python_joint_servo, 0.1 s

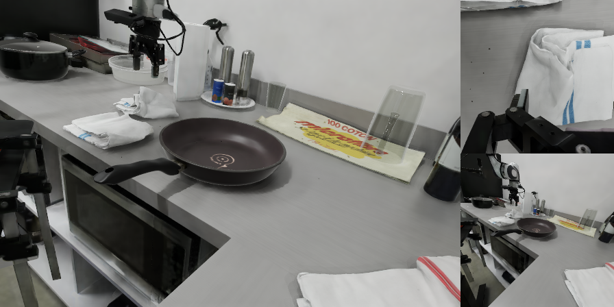R joints 27 33 15 -108 -11 140 22, 475 421 131, -2 3 -100, -44 90 3, 89. Camera 302 -526 343, 43 79 -43, 90 -41 14
arm.servo_j([0.466, 0.576, 0.259, -1.888, -0.190, 2.444, 0.377])
arm.gripper.move(0.089)

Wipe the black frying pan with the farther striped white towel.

arm.servo_j([0.498, 0.619, 0.239, -1.815, -0.215, 2.406, 0.404])
